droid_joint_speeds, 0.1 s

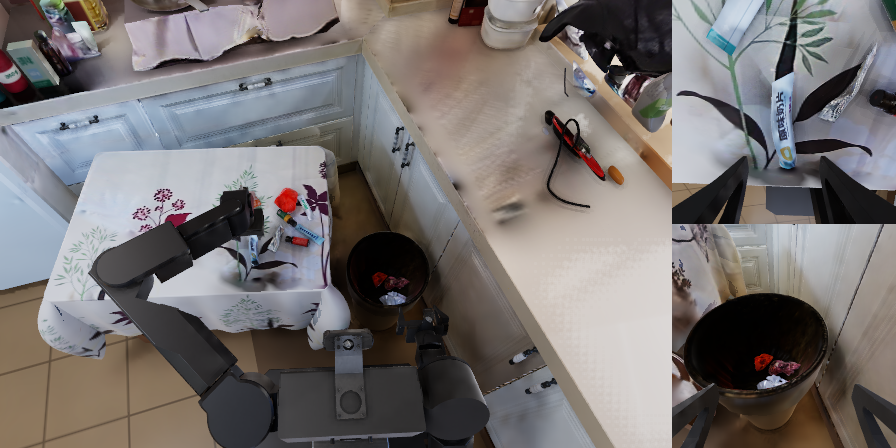R joints 31 6 -5 -134 -8 1 33, 286 -231 -77, 94 2 -34, 3 -100 1, 99. L joints 109 -44 -109 99 114 55 -77, 456 254 88, -2 0 -100, 7 -100 0, 53. Camera -103 35 1054, 52 -2 -85, -3 -100 1

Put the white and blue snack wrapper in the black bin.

[0.00, 0.00, 0.00, 0.00, 0.00, 0.00, 0.00, 0.01, -0.43, 0.00, 0.09, 0.07, 0.04, 0.19, 0.44, 0.46]
